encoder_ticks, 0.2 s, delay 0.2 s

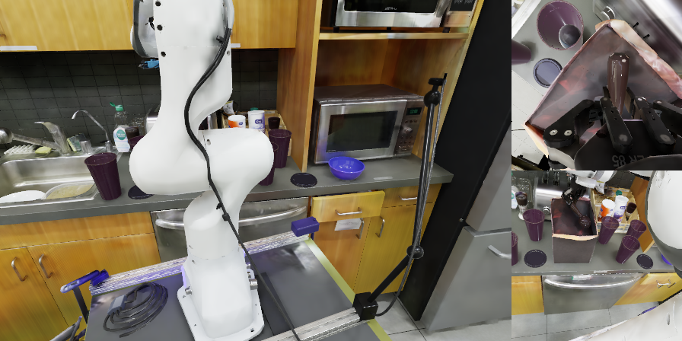R joints -6 1 2 -122 9 133 140, 589 -16 409, 18 10 -98, 50 -87 0, 26. Camera -459 74 710, 82 -31 -48, -35 -94 0
1983,2057,2073,655,2147,3567,3646,26

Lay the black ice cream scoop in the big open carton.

1983,2068,2074,649,2149,3580,3641,0
